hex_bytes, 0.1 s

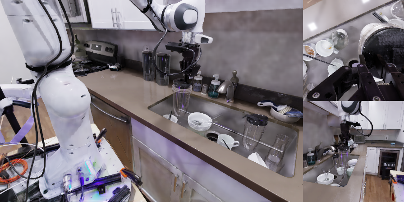R 177 252 692, 0 100 -5, -38 5 92, 23. Camera 480, -1 47 88, 100 1 0

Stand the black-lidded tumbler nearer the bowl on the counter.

86589E7ED7F98007A3FF4
